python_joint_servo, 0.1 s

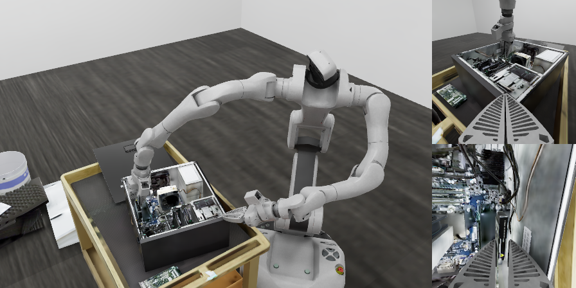R joints 56 -41 139 -67 109 12 31, 304 -764 101, -2 -23 -97, 57 -80 18, 24. L joints 10 9 61 -80 -15 25 -51, 394 -322 197, -17 -85 -50, -98 19 0, 0. Base. Head -53 44. Camera 1517 -111 1347, -81 -18 -56, -22 98 0
right.servo_j([0.976, -0.712, 2.427, -1.163, 1.901, 0.218, 0.547])
right.gripper.move(0.024)
left.servo_j([0.182, 0.148, 1.059, -1.399, -0.260, 0.432, -0.894])
left.gripper.move(0.000)
base.move(0.000, 0.000, 0.000)
head.move(-0.921, 0.774)

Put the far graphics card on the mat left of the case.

right.servo_j([0.979, -0.709, 2.426, -1.174, 1.901, 0.218, 0.538])
right.gripper.move(0.000)
